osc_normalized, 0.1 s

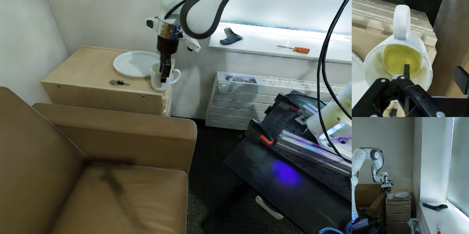R 565 235 128, 11 6 -99, -81 59 -5, 64. Camera 106 624 519, 47 -50 -72, -68 -73 6

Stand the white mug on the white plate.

[-0.003, 0.002, 0.001, 0.000, 0.000, 0.000, -0.45]
